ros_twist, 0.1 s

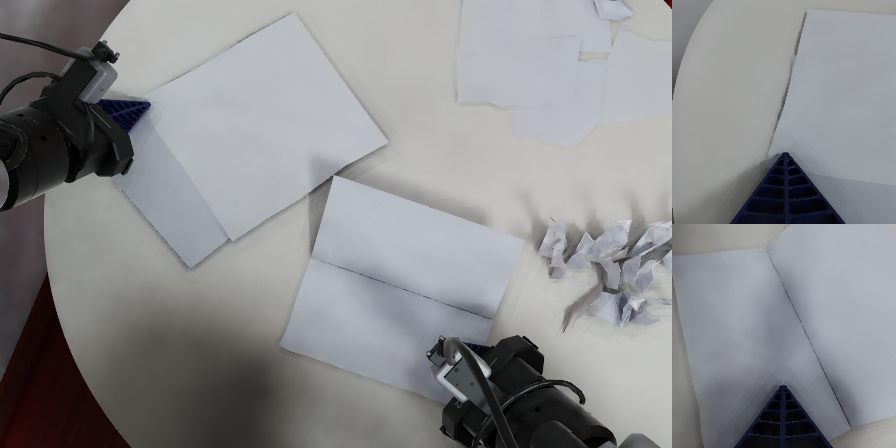R 318 -100 12, 47 61 -64, 87 -45 21, 0. L 509 289 12, 67 -42 -61, -53 -85 0, 0. Camera 140 -20 1096, 25 6 -97, 22 -97 0

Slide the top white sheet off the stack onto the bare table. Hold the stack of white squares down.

right_twist: {linear: {x: 0.000, y: 0.000, z: 0.000}, angular: {x: 0.00, y: 0.00, z: 0.00}}
right_gripper: {position: 0.000}
left_twist: {linear: {x: 0.000, y: 0.000, z: 0.000}, angular: {x: 0.00, y: 0.00, z: 0.00}}
left_gripper: {position: 0.000}
